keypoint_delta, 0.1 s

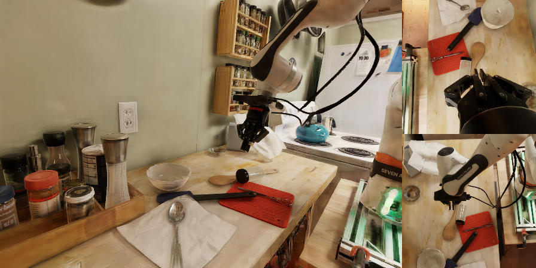R 176 212 699, -32 89 -33, -66 5 75, 13. Camera 323, 1 23 97, 100 -5 0

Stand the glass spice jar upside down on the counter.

R530511480512495468463496531
